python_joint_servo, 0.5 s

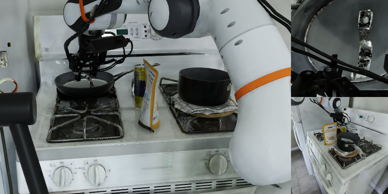R joints 20 41 3 -68 0 125 -12, 753 319 93, 23 14 -96, -55 83 -1, 62. Camera -509 361 494, 92 -18 -36, -20 -98 0
arm.servo_j([0.357, 0.714, 0.049, -1.187, -0.002, 2.179, -0.209])
arm.gripper.move(0.062)

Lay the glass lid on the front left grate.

arm.servo_j([0.355, 0.729, 0.048, -1.171, 0.012, 2.179, -0.229])
